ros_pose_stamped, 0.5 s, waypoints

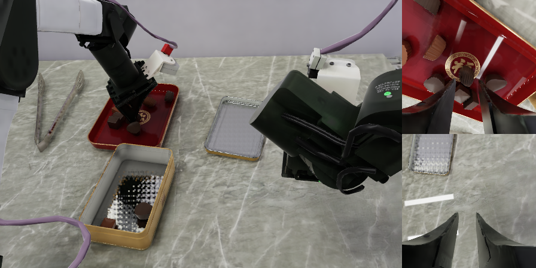R 214 -139 138, 81 -12 -58, -15 -99 1, 27. L 468 183 29, 14 -31 -94, -91 -41 0, 39. Camera -138 12 516, 73 2 -68, 0 -100 -2
right_pose: {position: {x: 0.2139, y: -0.1387, z: 0.1383}, orientation: {x: 0.886, y: -0.063, z: 0.457, w: 0.038}}
right_gripper: {position: 0.0269}
left_pose: {position: {x: 0.4677, y: 0.1825, z: 0.0286}, orientation: {x: 0.826, y: -0.536, z: 0.145, w: 0.094}}
left_gripper: {position: 0.0389}

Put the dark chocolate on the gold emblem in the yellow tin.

right_pose: {position: {x: 0.2141, y: -0.1384, z: 0.1388}, orientation: {x: 0.888, y: -0.068, z: 0.454, w: 0.036}}
right_gripper: {position: 0.0259}
left_pose: {position: {x: 0.4695, y: 0.1819, z: 0.0226}, orientation: {x: 0.827, y: -0.536, z: 0.143, w: 0.097}}
left_gripper: {position: 0.0316}
